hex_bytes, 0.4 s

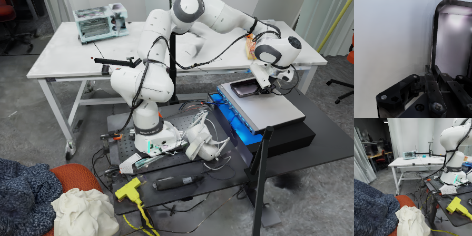R 427 757 1017, -17 95 27, -32 -31 90, 9. Camera 888, 0 68 73, 100 0 0

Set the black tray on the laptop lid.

7F87FC8007F68047F9F51
